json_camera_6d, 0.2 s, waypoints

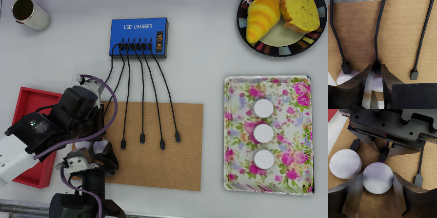R -184 113 721, -14 -85 51, 95 -26 -18, 48. L -184 60 722, 19 -11 98, 98 7 -18, 12. Camera 705, -19 -11 -98
{"right": {"position": [-0.184, 0.113, 0.721], "rotation": [-0.283, -0.463, -0.840, 0.949, -0.263, -0.175], "gripper": 0.048}, "left": {"position": [-0.184, 0.060, 0.722], "rotation": [0.052, -0.991, -0.121, 0.980, 0.074, -0.184], "gripper": 0.012}}

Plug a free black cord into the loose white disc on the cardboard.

{"right": {"position": [-0.186, 0.115, 0.721], "rotation": [-0.283, -0.466, -0.838, 0.946, -0.281, -0.163], "gripper": 0.036}, "left": {"position": [-0.183, 0.057, 0.721], "rotation": [0.040, -0.990, -0.135, 0.979, 0.066, -0.192], "gripper": 0.000}}
